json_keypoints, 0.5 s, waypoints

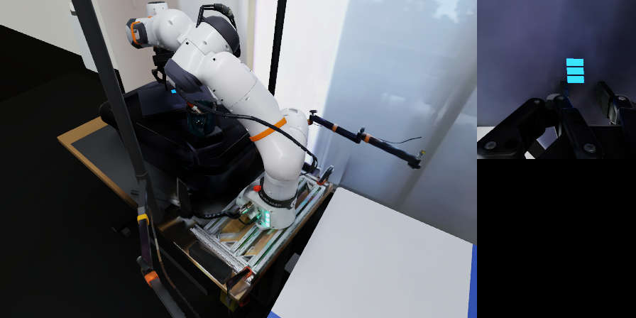R 690 -121 241, -1 2 -100, 48 88 1, 35. Camera -289 545 878, 47 -55 -69, -76 -65 0
{"arm": {"points": [691.4, -123.7, 361.4, 676.5, -145.2, 241.1, 703.1, -96.7, 241.8]}}

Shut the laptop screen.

{"arm": {"points": [653.4, -113.0, 410.9, 642.8, -139.6, 291.2, 662.1, -88.4, 290.6]}}
